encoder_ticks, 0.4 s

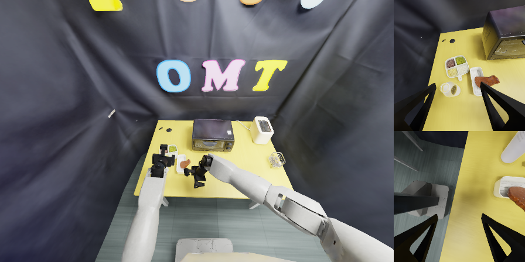R joints -32 -19 66 71 10 -25 62, 466 81 151, -21 42 -88, 97 19 -15, 89. L joints -7 8 -1 -98 0 39 0, 591 270 261, 79 5 -62, -4 -99 -13, 89. Torso joints -30. Base. Camera 161 59 995, 66 0 -75, 0 -100 0
1682,1834,2799,2851,2157,1758,2751,89,1972,2137,2037,935,2043,2495,2051,89,-30,0,0,2048

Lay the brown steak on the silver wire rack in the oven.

1682,1834,2799,2852,2157,1758,2751,89,1972,2137,2037,935,2043,2495,2051,89,-30,20,2,2048
